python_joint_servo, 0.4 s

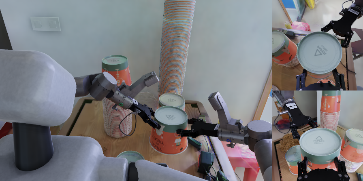R joints 72 117 -83 -103 77 -6 67, 327 -377 306, 52 79 -33, 83 -55 -2, 70. L joints -96 2 82 -91 -106 48 15, 348 -273 314, 14 -74 -65, -98 -19 1, 70. Camera -281 -222 810, 86 4 -50, 5 -100 1
right.servo_j([1.250, 2.036, -1.446, -1.795, 1.352, -0.100, 1.172])
right.gripper.move(0.070)
left.servo_j([-1.684, 0.036, 1.433, -1.583, -1.846, 0.846, 0.259])
left.gripper.move(0.070)

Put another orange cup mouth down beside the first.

right.servo_j([1.173, 2.053, -1.597, -1.757, 1.341, -0.317, 1.168])
left.servo_j([-1.631, -0.066, 1.509, -1.550, -1.836, 0.826, 0.302])
